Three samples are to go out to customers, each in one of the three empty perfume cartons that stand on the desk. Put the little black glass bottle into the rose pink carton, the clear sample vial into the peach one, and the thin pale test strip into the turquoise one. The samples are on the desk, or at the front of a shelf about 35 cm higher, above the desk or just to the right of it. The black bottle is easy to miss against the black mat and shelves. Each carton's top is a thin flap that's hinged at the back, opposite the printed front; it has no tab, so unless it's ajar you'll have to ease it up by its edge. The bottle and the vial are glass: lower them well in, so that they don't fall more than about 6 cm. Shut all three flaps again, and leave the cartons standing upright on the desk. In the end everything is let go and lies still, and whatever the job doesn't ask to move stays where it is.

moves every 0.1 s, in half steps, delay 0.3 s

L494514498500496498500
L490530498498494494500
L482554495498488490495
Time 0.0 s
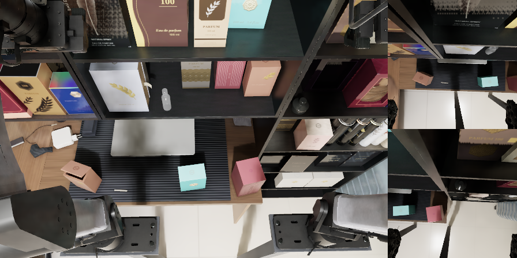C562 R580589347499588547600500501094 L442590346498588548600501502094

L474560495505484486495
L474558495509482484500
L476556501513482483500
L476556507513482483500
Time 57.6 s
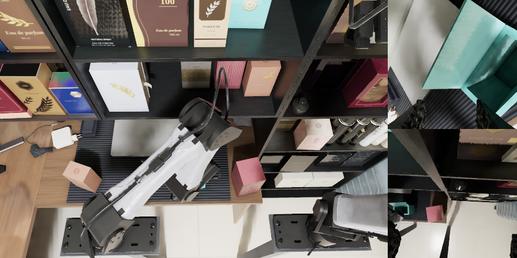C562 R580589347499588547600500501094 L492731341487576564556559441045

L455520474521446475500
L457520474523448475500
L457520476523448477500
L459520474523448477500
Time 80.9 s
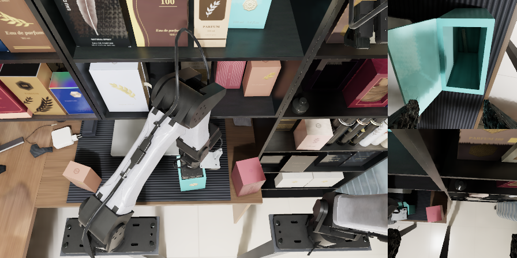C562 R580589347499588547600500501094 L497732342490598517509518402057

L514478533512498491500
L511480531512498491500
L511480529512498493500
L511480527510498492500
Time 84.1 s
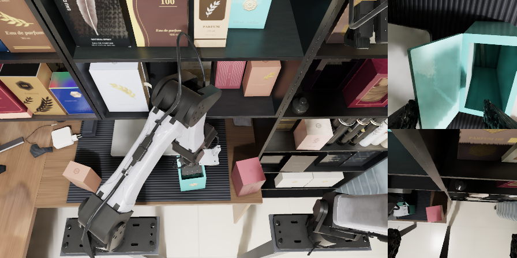C562 R580589347499588547600500501094 L497737346496597525511525404057

L519512475508496496500
L515522483508496496500
L509532478508496498500
L499536474
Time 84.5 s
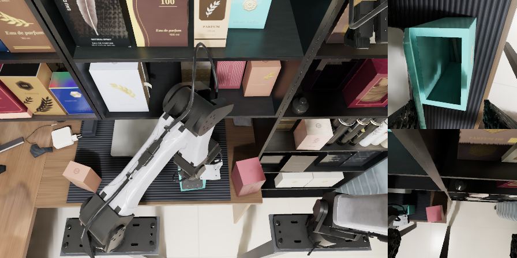C562 R580589347499588547600500501094 L498737335495597522509522403057

L495538478
L496534490
L498532496
L500532498
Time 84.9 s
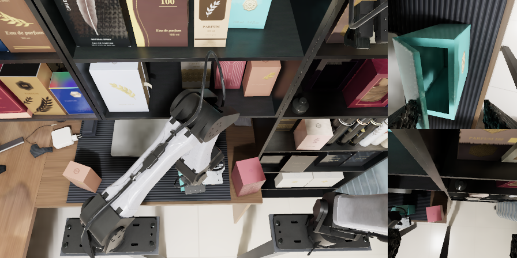C562 R580589347499588547600500501094 L500740332497597524510524403057

L498530496
L498530496
L498530496
L498524498
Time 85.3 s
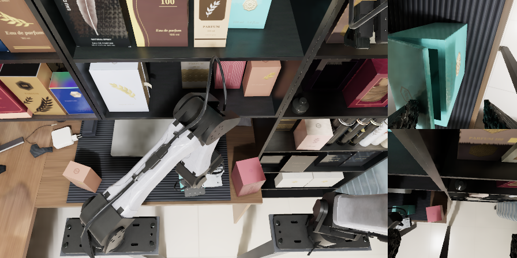C562 R580589347499588547600500501094 L500743331497597524511524404057

L498518498
L498514498
L498514498
L498514498
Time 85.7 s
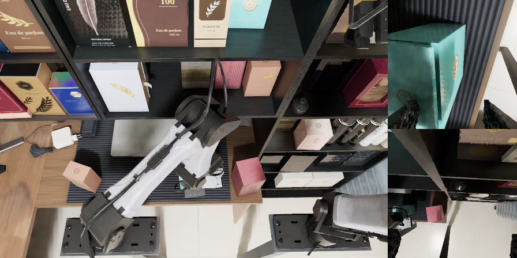C562 R580589347499588547600500501094 L500745331497597524512524404057

L498514498
L498512498
L498508500
L498504500
hold
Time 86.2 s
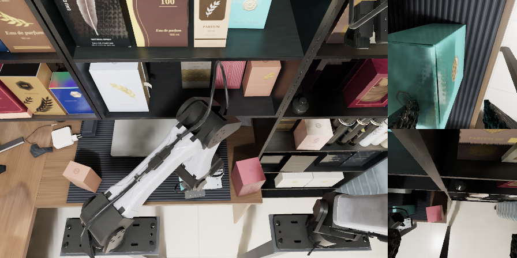C562 R580589347499588547600500501094 L500746331496597525511525404057

hold
hold
L498490498
L498478498
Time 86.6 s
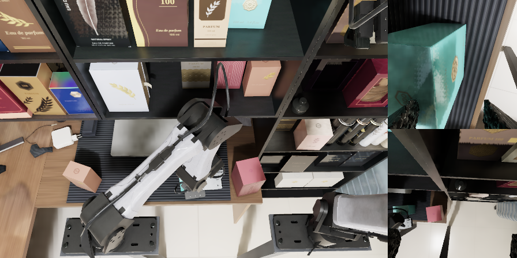C562 R580589347499588547600500501094 L500747331496596526511526404057

L510454494
L526428495502500502500
L556420497508502502500
L580426502512502503500
L574442496510500506500
L568450495510498510500
L570448499509496512500
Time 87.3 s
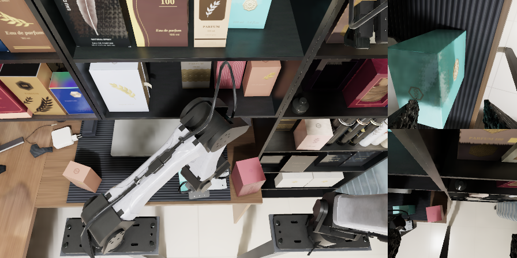C562 R580589347499588547600500501094 L505740330497596529510529405057

L576442502512496511500
L552450505510496508500
L548448502510496510495
L548448500509496512495
